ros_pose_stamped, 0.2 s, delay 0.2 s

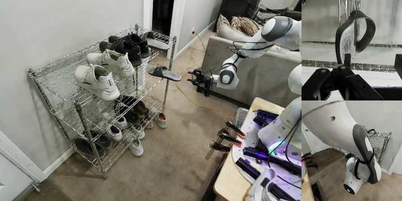R 599 -345 -72, 97 19 -16, 16 1 99, 60. Camera 220 673 661, 42 -58 -70, -79 -61 4
pose: {position: {x: 0.5988, y: -0.3450, z: -0.0720}, orientation: {x: 0.491, y: 0.583, z: 0.503, w: 0.408}}
gripper: {position: 0.0603}

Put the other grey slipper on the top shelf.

pose: {position: {x: 0.6431, y: -0.3498, z: -0.1305}, orientation: {x: 0.485, y: 0.519, z: 0.514, w: 0.481}}
gripper: {position: 0.0596}
